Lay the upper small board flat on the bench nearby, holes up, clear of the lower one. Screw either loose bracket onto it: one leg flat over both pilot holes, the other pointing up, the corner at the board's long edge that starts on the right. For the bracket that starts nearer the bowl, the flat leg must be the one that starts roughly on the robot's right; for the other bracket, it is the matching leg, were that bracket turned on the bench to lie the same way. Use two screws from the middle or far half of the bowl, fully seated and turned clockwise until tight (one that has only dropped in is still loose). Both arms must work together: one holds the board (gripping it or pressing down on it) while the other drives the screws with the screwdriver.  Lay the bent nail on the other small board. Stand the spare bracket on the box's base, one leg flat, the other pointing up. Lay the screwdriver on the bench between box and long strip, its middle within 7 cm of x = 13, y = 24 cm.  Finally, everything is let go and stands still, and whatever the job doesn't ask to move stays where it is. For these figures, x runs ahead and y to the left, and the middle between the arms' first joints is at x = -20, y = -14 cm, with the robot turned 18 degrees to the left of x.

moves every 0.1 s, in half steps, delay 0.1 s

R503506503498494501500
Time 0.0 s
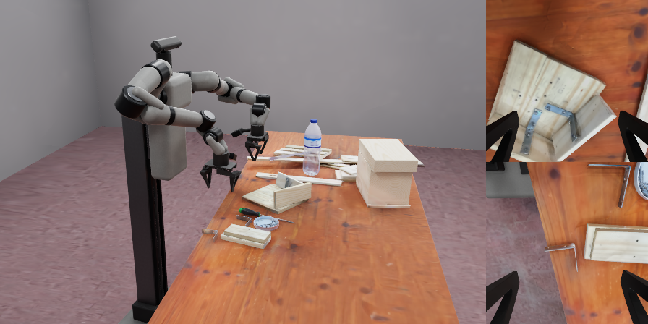C521 R482676647498600501594502465089e416587613 L516674732500600499530500595089e479617808

R507510508496488501500
R510514516494476502500
R513514519492466501500
R514516516492462501490e531486510
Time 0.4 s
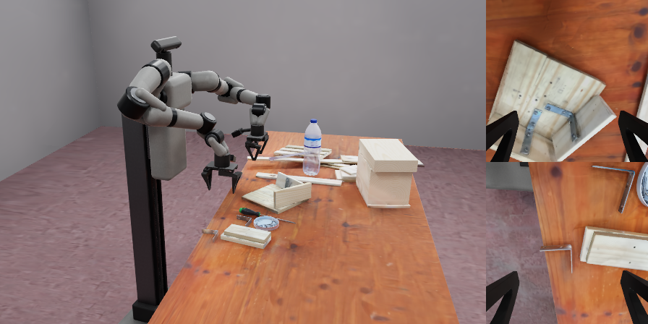C521 R483679648497600496598502479089e419587613 L516674732500600499530500595089e479617808

R516516516492462501490e534486511
R526512514488464496486
R528514520488462496492
R517522524491462499487
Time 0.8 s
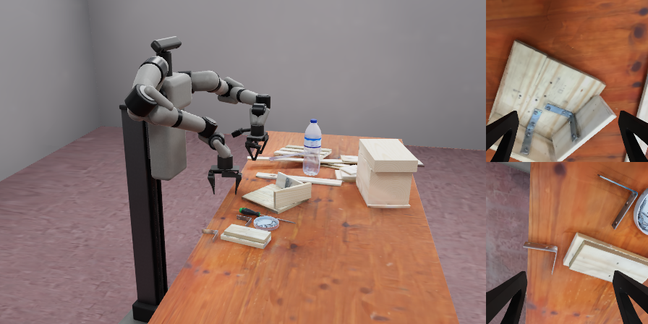C521 R486682651500599488600501505070e424586615 L516674732500600499530500595089e479617808

R516524522491462499492
R519522519490462497487
R519524523490462497492
R519526523490464495487
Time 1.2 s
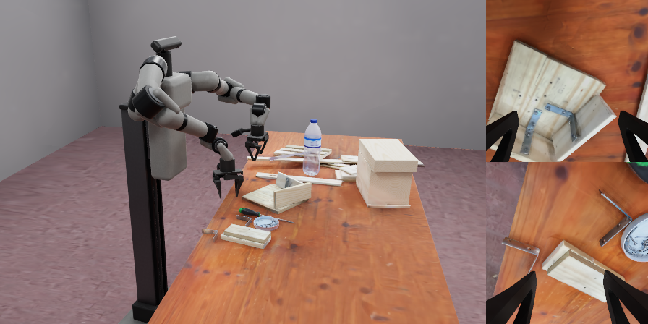C521 R489688654505598482595501531053e430588617 L516674732500600499530500595089e479617808

R521526524490462495492
R521524524492462494487
R523524524494462494491
R521526524493462492488
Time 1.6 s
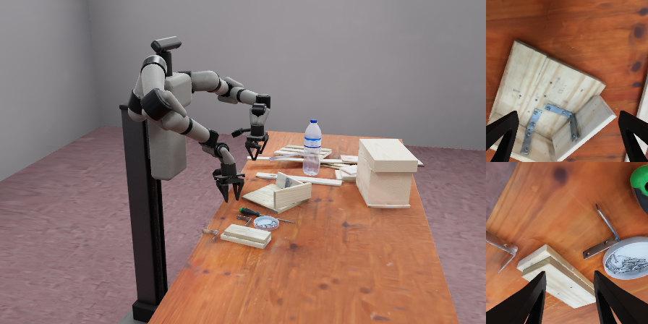C521 R492692657512597478586502552039e435590618 L516674732500600499530500595089e479617808

R521526524492462490493
R519524525495462491494
R521522522495462491500
R520520520494462489500
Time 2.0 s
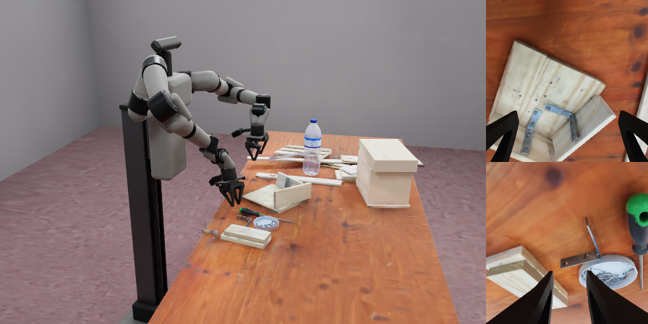C521 R496698660522595477570501572028e439592620 L516674732500600499530500595089e479617808

R516520520497464491500
R510512516498476494500
R508508512498480494500
R510508516500478494500
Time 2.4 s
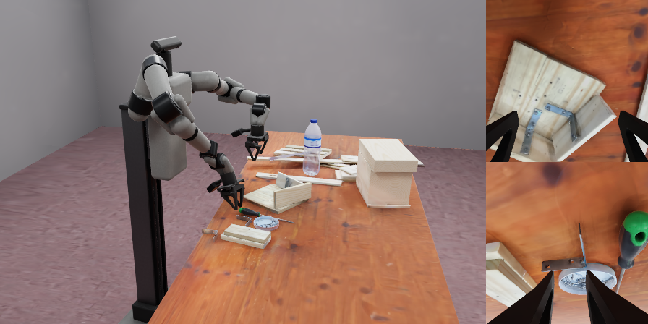C521 R498702662532592479552501585027e442593621 L516674732500600499530500595089e479617808

R507512514500478494500
R506508511500484494500
R504508511499488496500
R505508513499490498500
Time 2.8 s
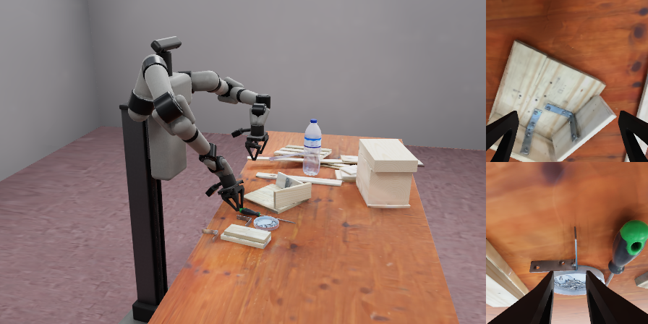C521 R499703663537591482544500590027e443593622 L516674732500600499530500595089e479617808

R505510513501490497500
R502510512501490497500
R501506508502494499500
R500504511
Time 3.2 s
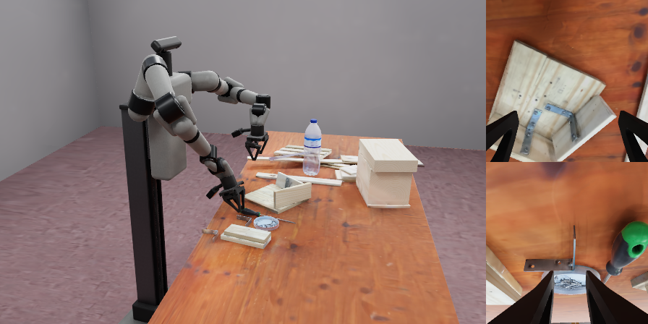C521 R500704663539590482540501592027e444594623 L516674732500600499530500595089e479617808

R500502511
R500502511
R500500511
R500502511
R499502509
R500500506
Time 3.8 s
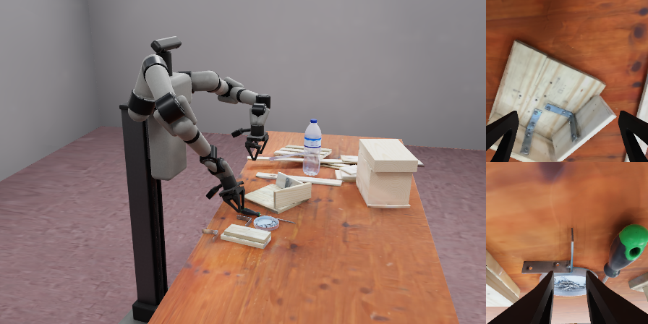C521 R500705664539591483539500592027e444594623 L516674732500600499530500595089e479617808

hold
hold
R497510503
R495520504500498500500
R492526503
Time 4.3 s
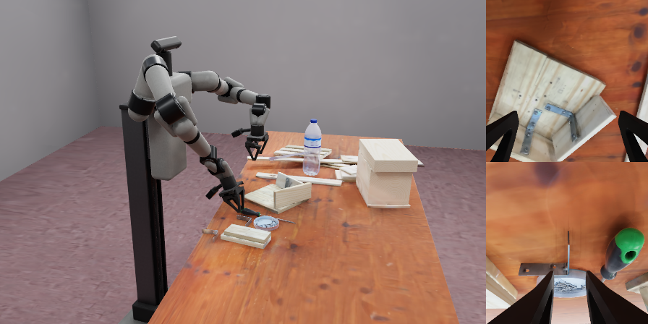C521 R500706665539591484537500593027e444595623 L516674732500600499530500595089e479617808

R493522498
R497518499
R498514501
R497512499499498498500
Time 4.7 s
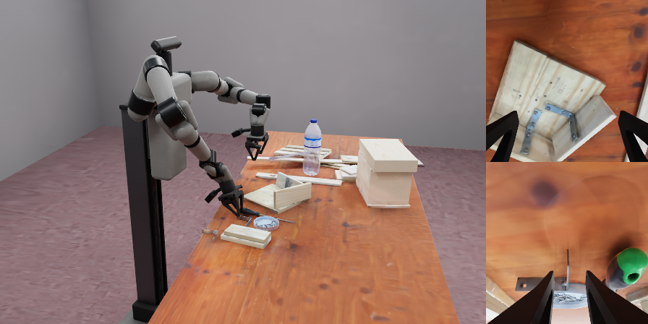C521 R499710665539591484537500593027e445598623 L516674732500600499530500595089e479617808

R497512499
R499512496
R499512498
R499508498
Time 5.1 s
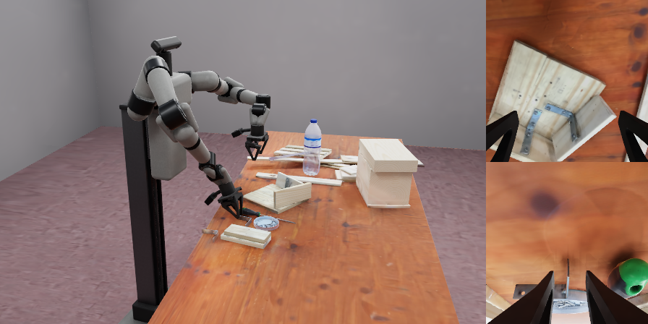C521 R499712665539591485536500593027e446600624 L516674732500600499530500595089e479617808

R499506498500502500473
R501502497500502500473
R501502497500502500487
hold
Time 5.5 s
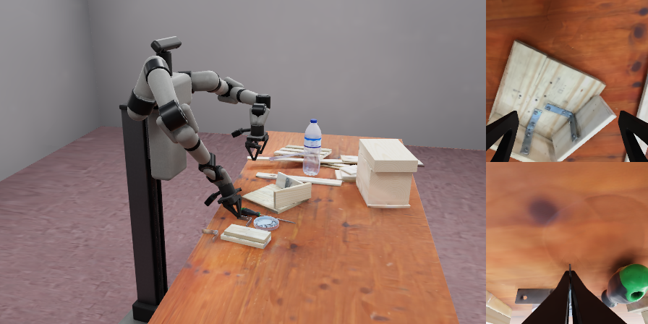C521 R499713665539591485536500593001e446600624 L516674732500600499530500595089e479617808

hold
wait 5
R500484500499502503499
R503470503501504504499
R505460509504514511499
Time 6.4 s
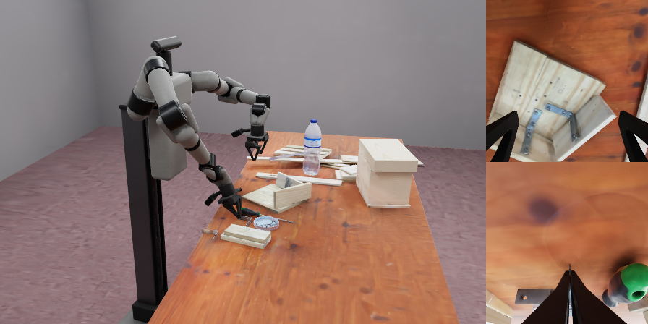C521 R498712666538592486537499593001e446599624 L516674732500600499530500595089e479617808

R512454504505524515499
R515460505508528516499
R506472506509528520499
R505476507512528521499
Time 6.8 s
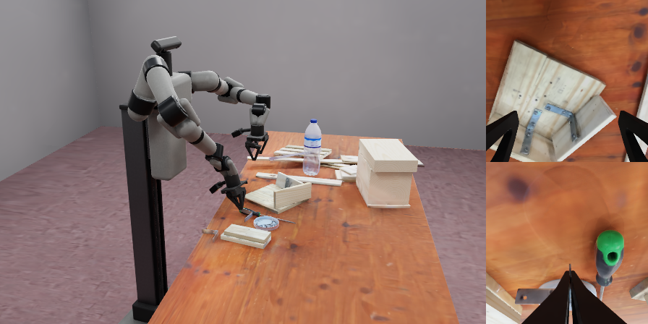C521 R501705668523596485555499584001e446597623 L516674732500600499530500595089e479617808

R506476511514530521499
R507478513513530519499
R503482514514528521499
R505482515515528518499
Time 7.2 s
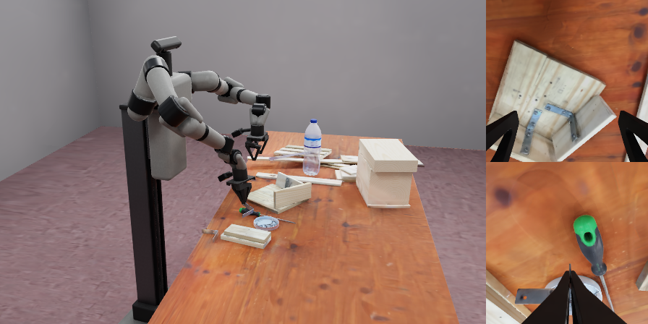C521 R503700671510599492569499572001e446597623 L516674732500600499530500595089e479617808

R510482516517530517499
R509484518519530517499
R512484515518530515499
R510484518519530512499
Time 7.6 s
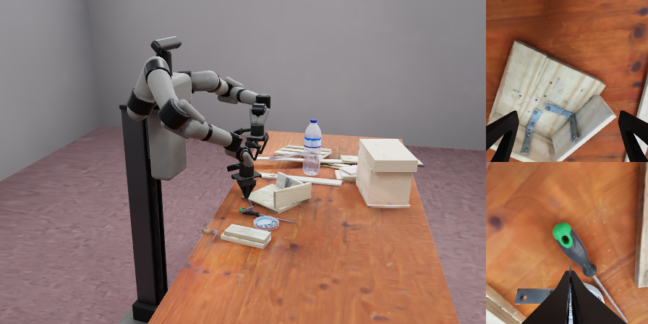C521 R505697676498600505583499556001e447600623 L516674732500600499530500595089e479617808

R512484517519530512499
R512486517519530512499
R512488515521530512499
R511488519522530509499
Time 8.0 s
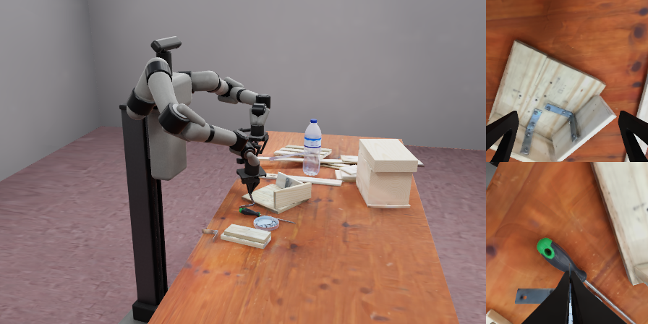C521 R509693681493597523594499534001e447604622 L516674732500600499530500595089e479617808

R512490517522530507499
R515490518523530505499
R517490519523530505499
R517490517522530503499
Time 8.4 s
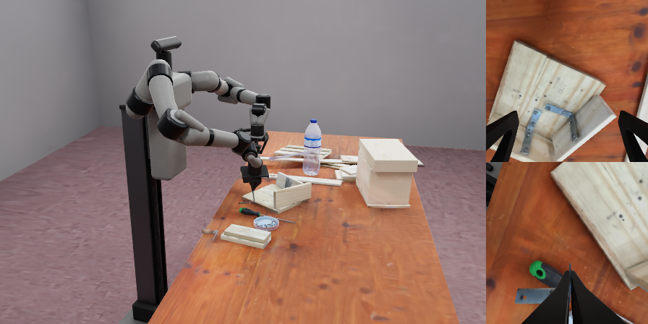C521 R512692685495592540599500512001e445608621 L516674732500600499530500595089e479617808

R516490520523530500499
R516492520523530500499
R516494520523530500499
R516494520525530498499
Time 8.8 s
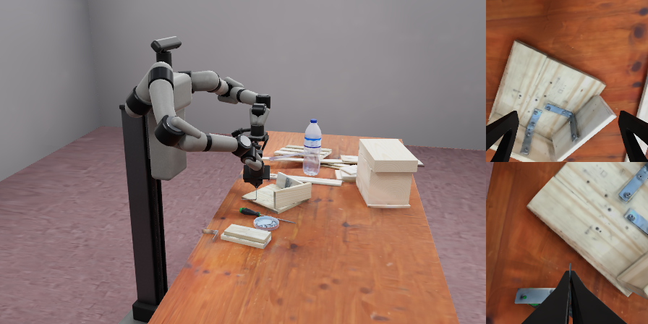C521 R516690689504585553600500493001e443613621 L516674732500600499530500595089e479617808

R514494521524530496499
R512496517523530494499
R512496517523530494499
R514498514523530492499
